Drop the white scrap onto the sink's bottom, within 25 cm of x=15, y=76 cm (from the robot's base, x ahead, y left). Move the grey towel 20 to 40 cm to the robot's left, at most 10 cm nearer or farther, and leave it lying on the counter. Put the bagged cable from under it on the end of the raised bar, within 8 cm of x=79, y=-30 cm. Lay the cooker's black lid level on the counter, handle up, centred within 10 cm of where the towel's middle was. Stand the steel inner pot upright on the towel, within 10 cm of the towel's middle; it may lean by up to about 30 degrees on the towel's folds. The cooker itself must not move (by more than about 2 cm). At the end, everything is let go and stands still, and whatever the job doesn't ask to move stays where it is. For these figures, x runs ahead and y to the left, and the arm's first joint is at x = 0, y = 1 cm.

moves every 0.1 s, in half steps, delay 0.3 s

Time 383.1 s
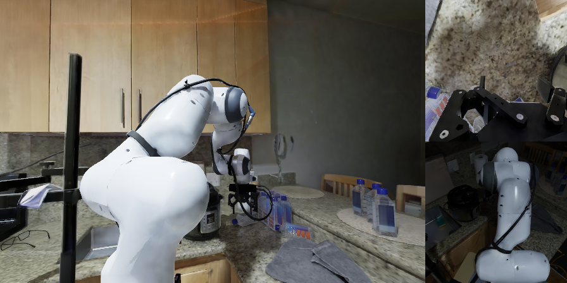C498 R538593478500600500402500522083e501469379

R502498496
R500498496
R500498496
R498498495
R499498497
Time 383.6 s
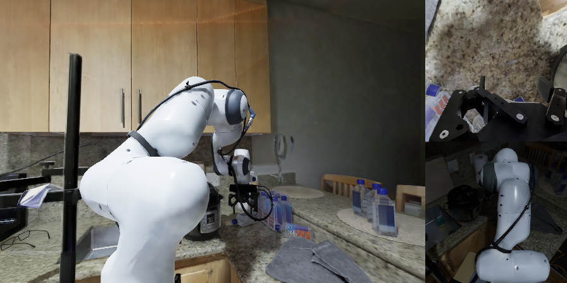C498 R539594479500600500402500521083e501471380

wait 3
R498502499499508502500
R498506499496516503500
R496514500492530503500
R493524505489542504500
R489536513487556507500
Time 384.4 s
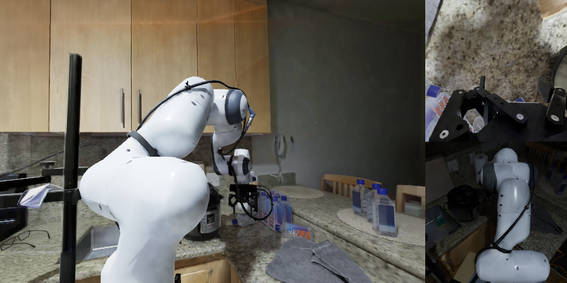C498 R539594478500600499402500522083e501471381

R488544516486566511500
R491550518484574514500
R492552521483578516500
R496554522485580517500
R495554524487582518500
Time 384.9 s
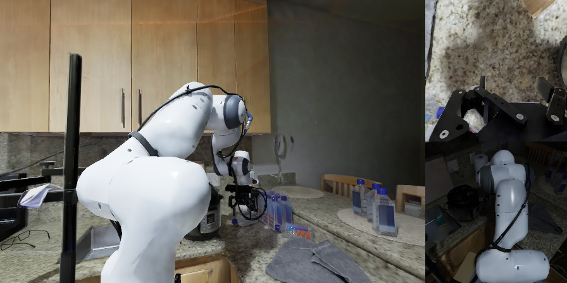C498 R537598477495599489414501552083e500476385

R492556525488582521500
R492556525489580521500
R490560524492574521500
R488562523495568520500
R486566520496550516500
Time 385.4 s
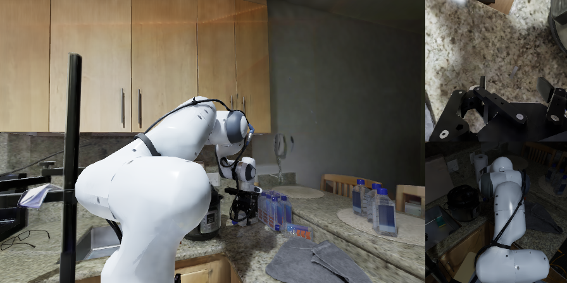C498 R536606478479597486448501586083e503487390

R482568518499532511500
R487560518501520507500
R492550521503514504500
R497532523505512503500
R500520522505512503500
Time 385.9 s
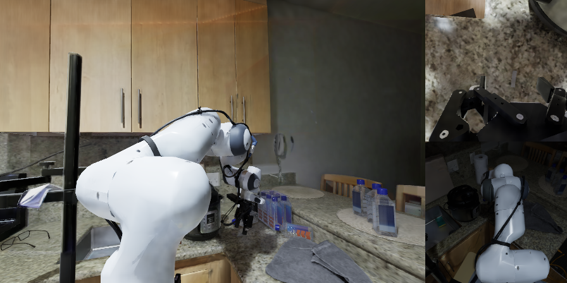C498 R533616479469594488471502596083e505495392

R502512523505512503500
R501508521505512503500
R500508518505512503500
R498508517505510503500
R502508514505508503500
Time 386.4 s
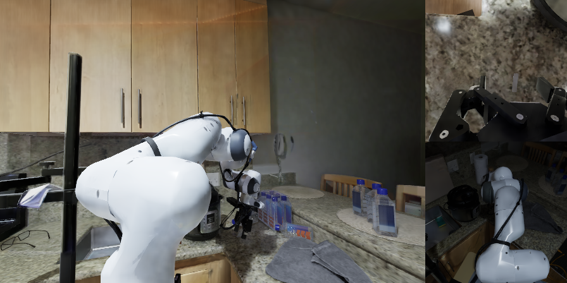C498 R532621479468594488472503596083e505499393

R502506510504506502500
R504504506
R503502504
hold
hold
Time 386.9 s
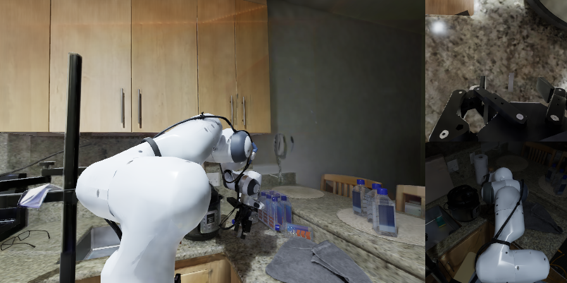C498 R532622481466594491476501597083e506500393

hold
hold
hold
hold
R499500497501500498460
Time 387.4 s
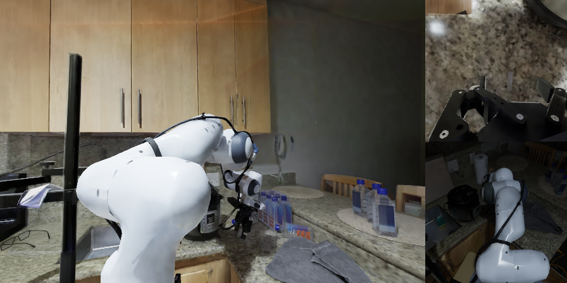C498 R532622482466594492477500597083e506501393

R499500497501500498460
R499500497500500500460
R498500495498500499460
R496500494498500499460
R496500494498500499460
R496502494500498500460
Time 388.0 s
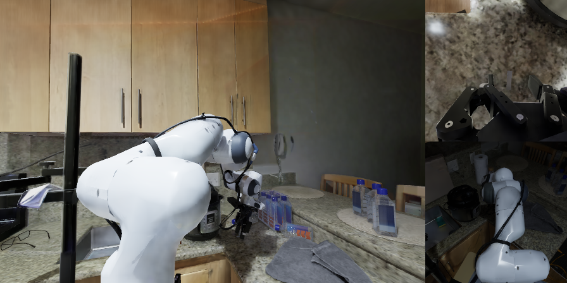C498 R533622482466594492477500597051e506501393

R496504494500498500469
R495506493500498500478
R496506494500498500488
R496506494500498500494
R496506494500498500494
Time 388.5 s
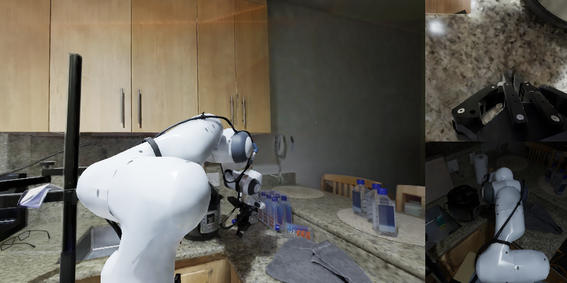C498 R533621482466594492477500597009e506500393

R496506494500498500494
R496506494
R496506494
R498490490
R503474486
R504444469499494497494
R507414454499490497494
R500394415502472492494
R491386379504456487494
R476392343507440481494
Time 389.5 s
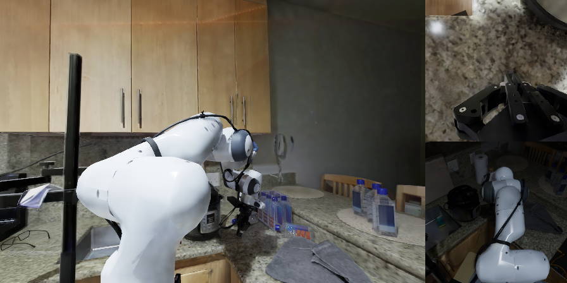C498 R533618481467594492476500597006e505495391

R462398320509432478494
R442404310509428478494
R425406311511426479494
R396414328514426480494
R378418345515426483494
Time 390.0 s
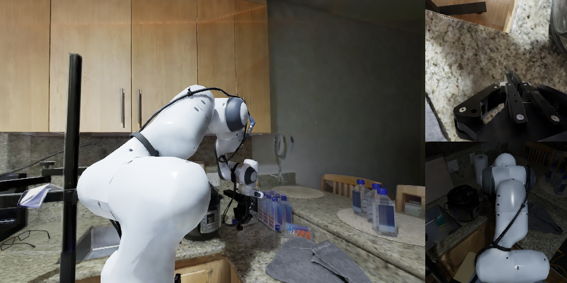C498 R531605465478597489450498587006e500474382

R357430375514430485494
R348440402513436487494
R342454432513444488494
R342464455512450490494
R343472475511454492494
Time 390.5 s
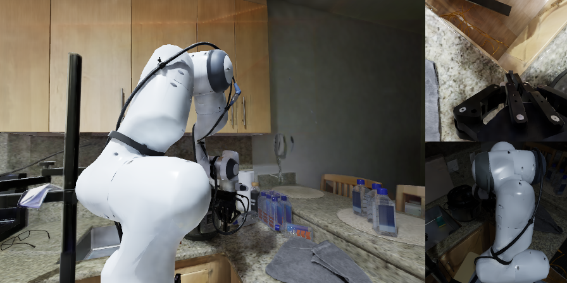C498 R510594441491599490418498558006e487451364

R346476490511458492494
R351480508511464492494
R352482523508468493494
R355486544507474495494
R358490561507478495494
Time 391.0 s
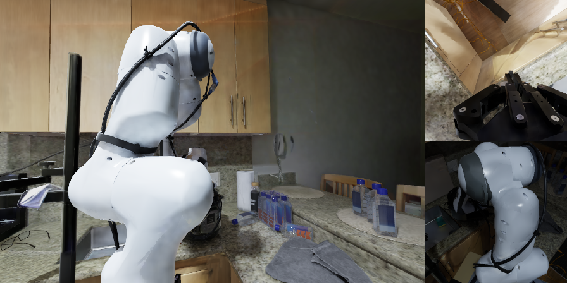C498 R477591435497600495405498531006e475444354

R365496587506482496494
R369506607504486497494
R377514626501492498494
R383520636496494498494
R390522644495498497494
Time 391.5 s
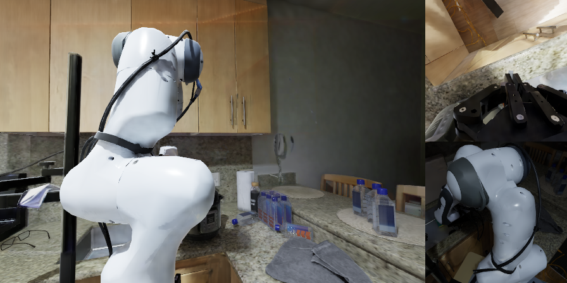C498 R448588442499600501401499516006e468445357

R395522649495498497494
R398532650496500496494
R401542650495500493494
R417574631495500493494
R432604614496500494494
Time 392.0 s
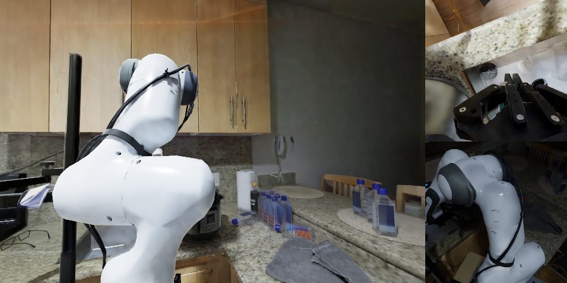C498 R424590463497600502401497513006e463456374

R462618586496500494494
R484620564497500492494
R498592548499500493494
R503564544501500494494
R503530539503500495494
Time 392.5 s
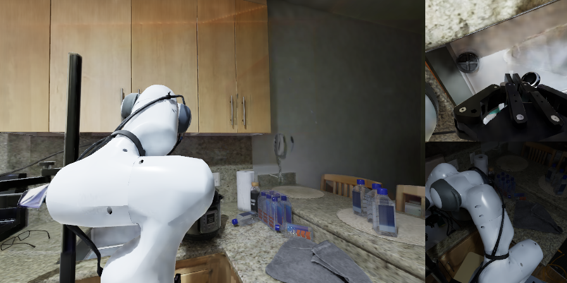C498 R409605479497600500401497513006e456474389

R504506538504500496494
R505496531505500494494
R506492528505498494494
R505492525505498494494
R506494523503500495494
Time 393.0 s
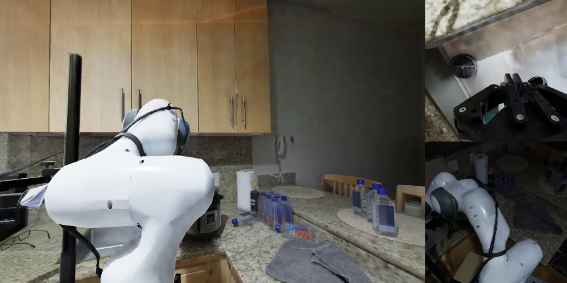C498 R408617482497600498401498513006e454485395

R506496519
R505498512
R504502504
hold
hold
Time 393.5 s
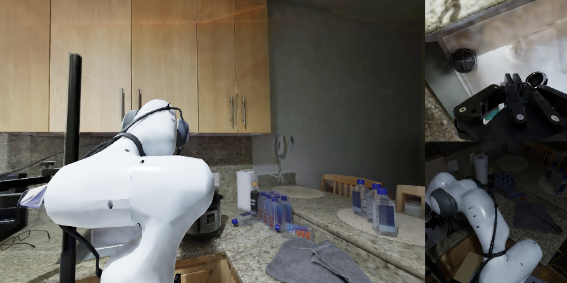C498 R409616485499600501401499513006e454485395

R500498496
R500498496
hold
hold
hold
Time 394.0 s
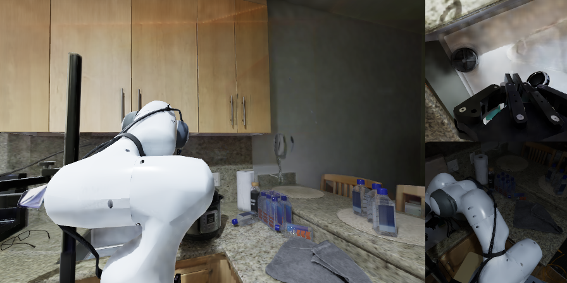C498 R409616485500600500401500513006e453486395

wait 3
R501498498500500500540
R501498498500500500540
R503482495500500500538
R504466493500500500529
R509434487500500500520
R515406479500500500511
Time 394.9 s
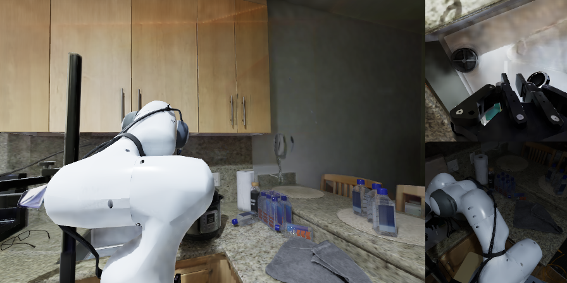C498 R409616485500600500401500513027e453485395

R532380453
R548366430
R575382394
R596406369
R613436349
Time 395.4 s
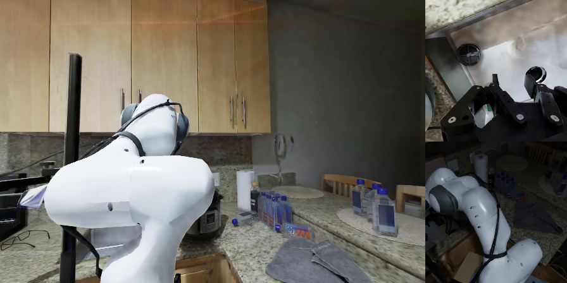C498 R411604486501600501401501513047e455478391

R620456341
R619468342502496505500
R620472345504496506500
R622472353504494504500
R627470362504494504500
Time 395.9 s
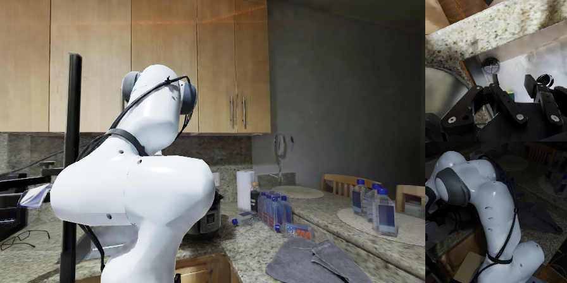C498 R428590468502600498401503515047e463458377

R634468375507494504500
R638470383507494504500
R646472396508492502500
R649474407508492502500
R654476420508490502500
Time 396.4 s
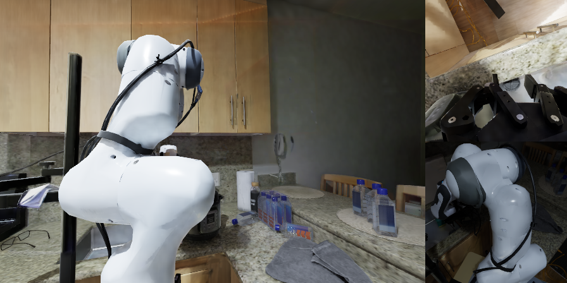C498 R452587445501600496401501513047e469446359

R656478430509490500500
R657480440509490500500
R656482446509490500500
R656484451508488502500
R656484455508488502500
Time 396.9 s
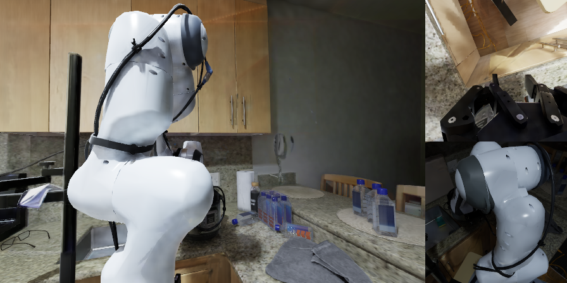C498 R481583431500600496400501510047e472440345

R656486457506488501500
R655486459504488500500
R655484463504488500500
R656484466504488502500
R659488468501488503500
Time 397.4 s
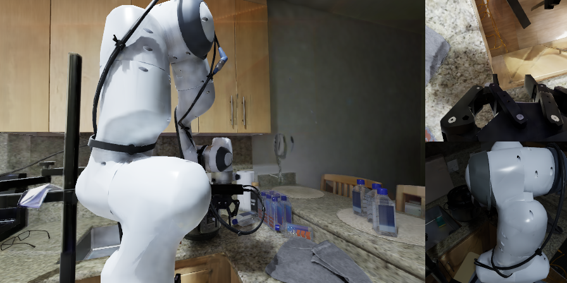C498 R515581421501600499400501504047e477439341

R662494471501488503500
R663498474501488503500
R662502476501488503500
R664504476500488504500
R665504477500488504500
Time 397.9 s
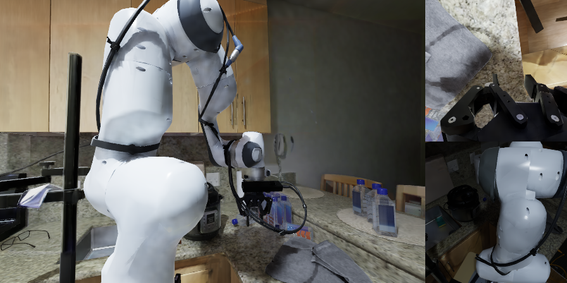C498 R543577414502600500400502499047e483440340

R667504478502490505500
R669504479503490504500
R666504480503488504500
R663504483503488504500
R645506487503490504500
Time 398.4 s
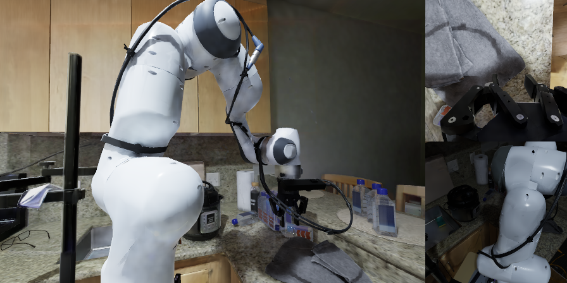C498 R572575406501600499400501494047e494444345

R630508491503490504500
R599510498503492504500
R577510503503492504500
R548510506504494502500
R530508508504496502500
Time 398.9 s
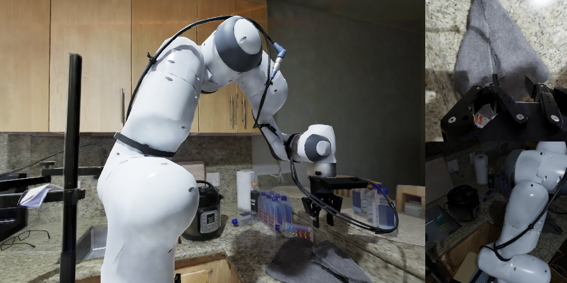C498 R598573401501600498401501490047e506451349

R519508507505496503500
R513506504505498503500
R512506504505498503500
R512506504
R511506501
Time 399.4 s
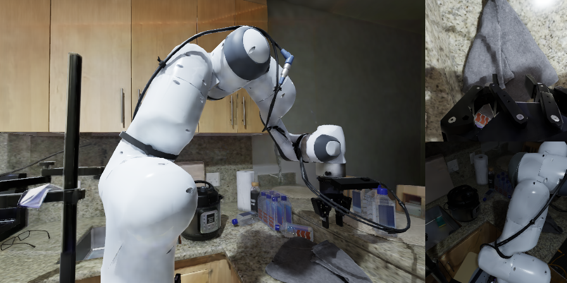C498 R605574401501600498401501488047e510454351

R508506502
R504504502
hold
R496498503
R496498503
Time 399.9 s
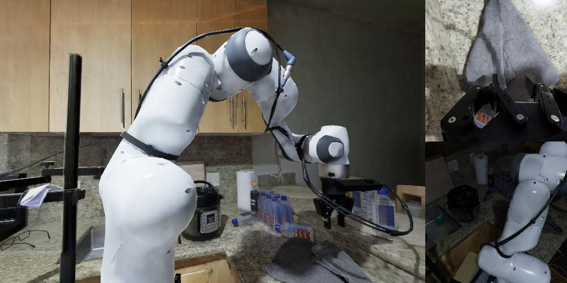C498 R606574401500600500401500487047e512455351

hold
hold
hold
hold
hold
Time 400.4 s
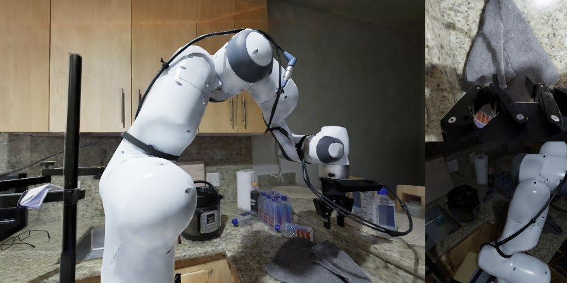C498 R606575401500600500401500487047e512456352

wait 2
R504510504
R513520511499500497500
R526544520500502496500
R540564531501502494500
R563590545501504489500
R577610556502504487500
R581618558502506487500
R580618555502506487500
R571610546501506489500
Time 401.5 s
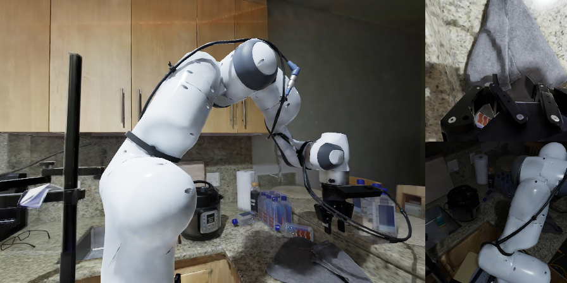C498 R610584405501600500401501487047e517462356

R562600537503504490500
R551588528502504492500
R543578521504504493500
R534560517504504493500
R529548514504502493500
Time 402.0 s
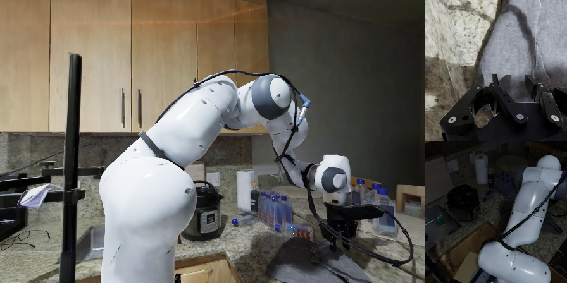C498 R618603411504600499401504488047e526476362

R522530513502502492500
R521518512502502492500
R519510512502502492500
R517506511502502492500
R517508511502502492500
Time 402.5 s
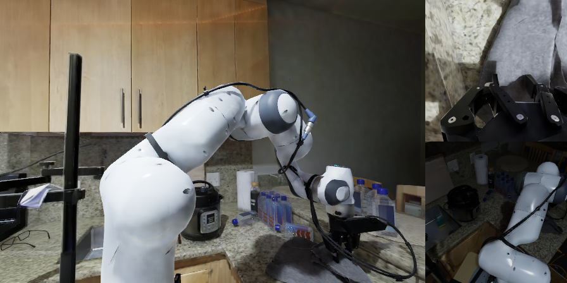C498 R620611412504600500401504489047e530483364

R512508508
R508508506
R504506504
R504506502
R502504501
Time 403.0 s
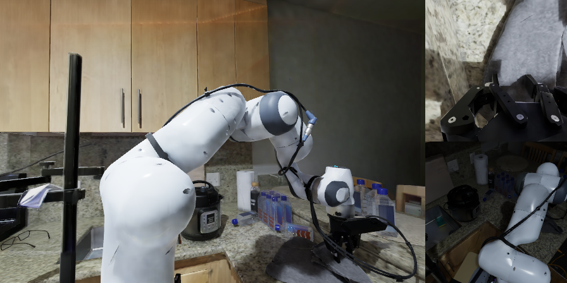C498 R622611413506600501401506489047e530483364

R502504501
R502504501
R501504498
R501504498
hold
hold
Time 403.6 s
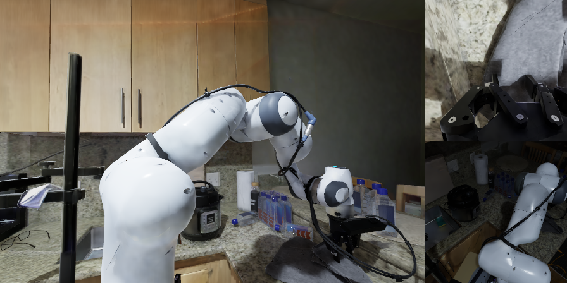C498 R623611414507600501401507490047e530484364

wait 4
R499502497499500502460
R500502496499500502460
R500502496499500502460
R501502494499500502466
R497504492499500502476
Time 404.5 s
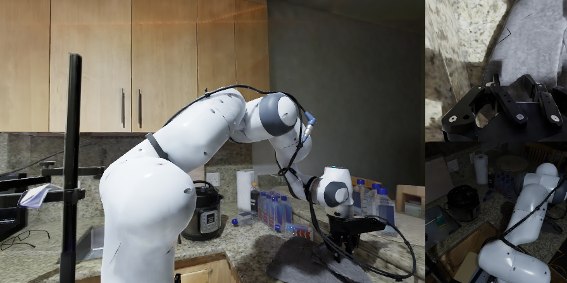C498 R623611414507600501401507489039e530484365

R488506492500500504485
R484506492500500504490
R484504492500500504490
R484504492500500504490
R484504492
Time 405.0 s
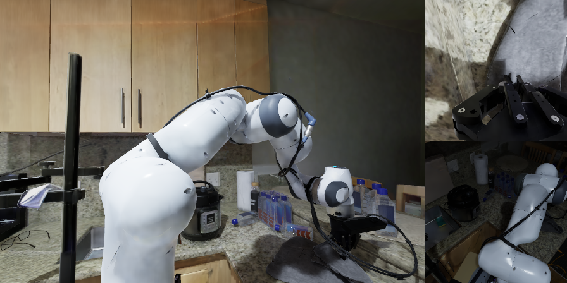C498 R625611414509600501401509490010e529484365

R484504492
R484504492
R484504492
R484504492
R484504492
R482488491
R479474489
R472442488
R465410485
R452378489
R438352494499500506490
R413360517498502508490
R393374536498504508490
R377410559499506506490
R369438571499508506490
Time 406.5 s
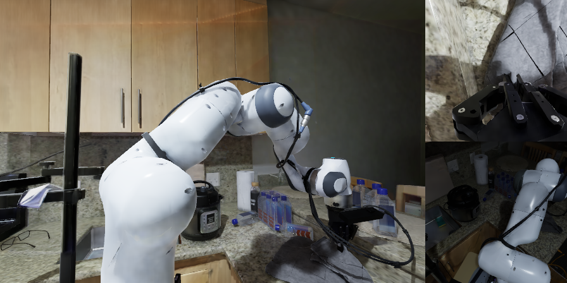C498 R622601415508600501401509489010e526478364

R368456577498508508490
R371464579500508509490
R378464580501508507490
R381462577501510507490
R386462577501510507490
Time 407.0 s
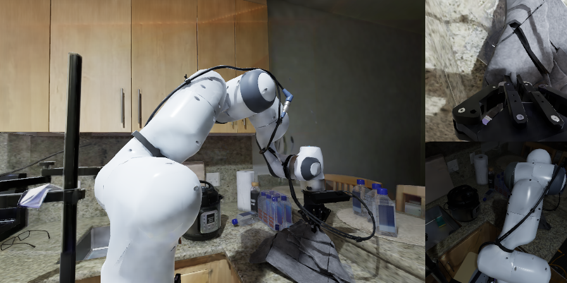C498 R603591429505600500400505493010e517469366

R387462578501510507490
R397482572502508505490
R408502564500506504490
R435532541
R460560522
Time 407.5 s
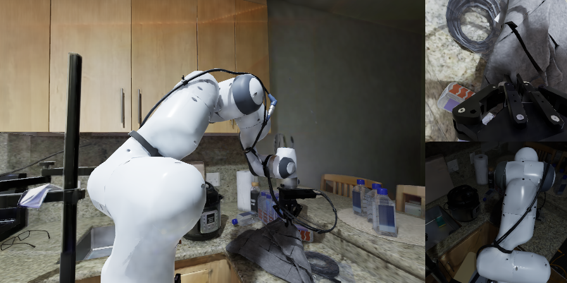C498 R581593448501600500400501499010e510469372

R486568511
R499566506
R503546508
R505526512
R506502514
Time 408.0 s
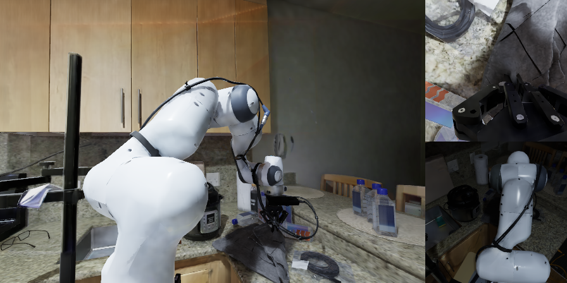C498 R571604453500600498400500500010e508473377

R505488516
R504486515
R504486515
R504486515
R504486515
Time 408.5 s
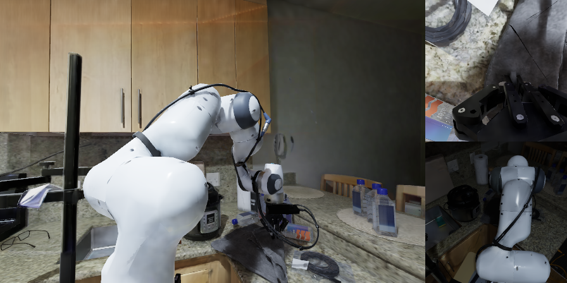C498 R571611452500600498400500500010e510477379

R504488513
R503488513
R503490508
R503492504
R502494501
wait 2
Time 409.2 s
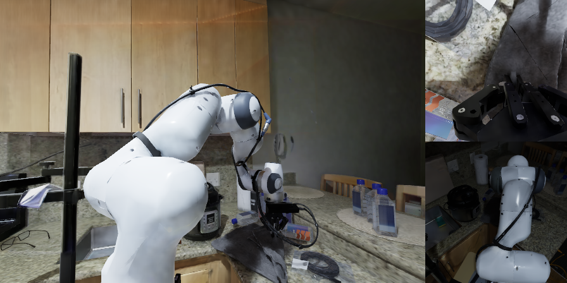C498 R572610454500600499400500500010e510477379

hold
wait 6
R499498497502500501524
R499498497500500500524
R497484496500500500524
R496470496499500502514
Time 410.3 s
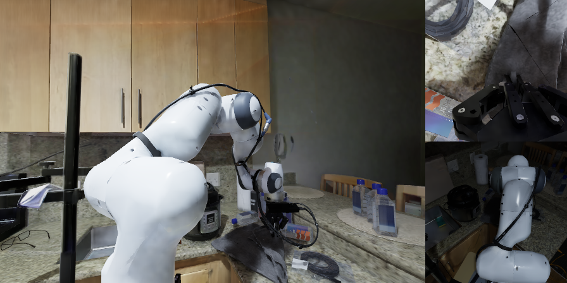C498 R572610454500600500400500500010e510476379

R497442492499498502505
R496422487498496504500
R510418453496476504500
R524422425494458504500
R539452394494442504500
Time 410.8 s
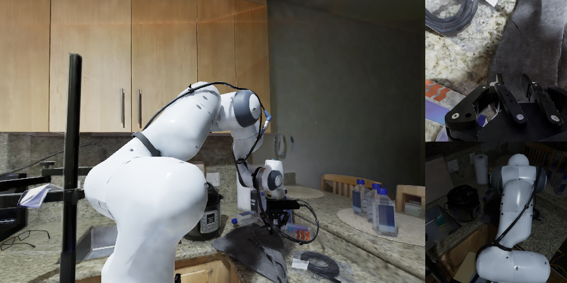C498 R574605456502600502400502501034e510474377

R547480378492432503500
R548500372492428503500
R547510374492424503500
R542510385492426503500
R540508393493428501500
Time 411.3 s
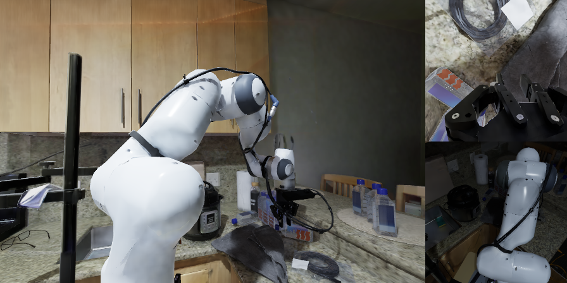C498 R583594445502600503404502473034e512468369

R532506409493438501500
R523504422495446502500
R512502441495458502500
R503502453495466502500
R492500467494478504500
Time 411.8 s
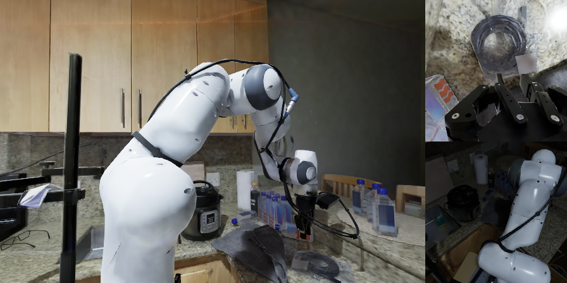C498 R596595427501600503424503435034e519466361

R485500477494486504500
R482500482492492503500
R482500482492494503500
R482500482492496503500
R483500480492496503500
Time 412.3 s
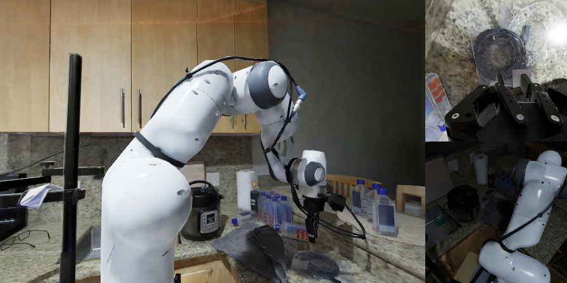C498 R599596422501600503435503424034e521466358

R484500483495496502500
R488498487
R493498492
R497498496
hold
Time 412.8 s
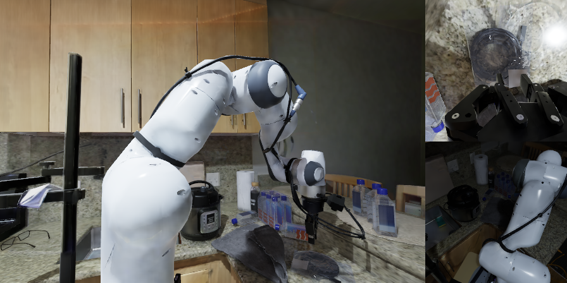C498 R598596420500600501436501423034e521466357

hold
hold
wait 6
R502514496500500500527
R504526491500500500527
R504550482500500500523
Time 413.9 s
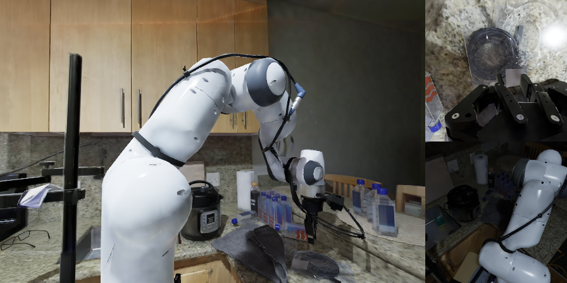C498 R597595419500600500437500423034e520465357

R507570477500500500514
R512586477501500498505
R515594479
R517592488
R516586495
